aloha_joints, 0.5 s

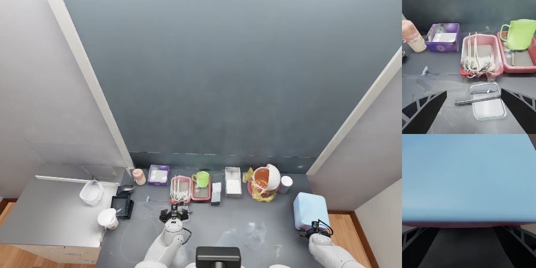R joints -44 2 -11 -92 90 0 -18, 328 -576 60, 56 -29 -78, -18 -96 23, 74. L joints 105 -63 -70 -130 -56 49 61, 386 203 149, 69 12 -72, 9 -99 -9, 89. Camera -61 47 1329, 65 2 -76, 3 -100 1
[1.830, -1.097, -1.224, -2.271, -0.981, 0.857, 1.057, 0.99, -0.760, 0.029, -0.193, -1.607, 1.572, 0.008, -0.322, 0.82]

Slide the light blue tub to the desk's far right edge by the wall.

[1.830, -1.097, -1.224, -2.271, -0.981, 0.857, 1.057, 1.00, -0.732, -0.049, -0.165, -1.527, 1.559, 0.038, -0.344, 0.81]
